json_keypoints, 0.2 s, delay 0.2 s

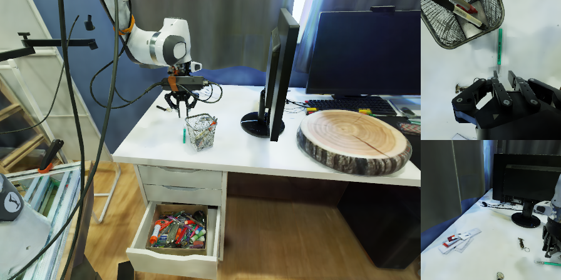R 425 458 77, 0 -1 -100, -98 21 0, 29. Camera 311 -322 500, 23 78 -58, 96 -29 0
{"arm": {"points": [425.8, 458.6, 197.2, 449.3, 452.4, 77.2, 401.7, 462.8, 77.3]}}

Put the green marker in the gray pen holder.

{"arm": {"points": [423.3, 446.7, 169.0, 446.6, 440.7, 49.0, 399.4, 451.2, 49.0]}}
